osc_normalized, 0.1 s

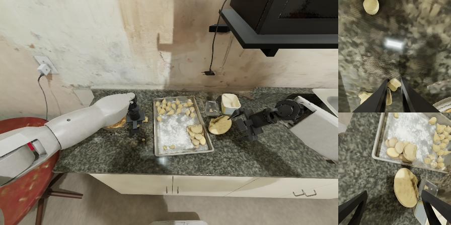R 491 -231 173, 20 49 -85, 89 26 36, 89. L 625 246 12, 1 0 -100, -17 98 0, 22. Base. Head 0 50. Camera 163 62 691, 64 0 -77, -1 -100 -1

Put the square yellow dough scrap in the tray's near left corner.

[0.000, 0.000, 0.000, 0.000, 0.000, 0.000, -0.98, -0.015, -0.007, 0.014, 0.003, 0.012, -0.001, 0.64, 0.000, 0.000, 0.000, 0.000, 0.000]
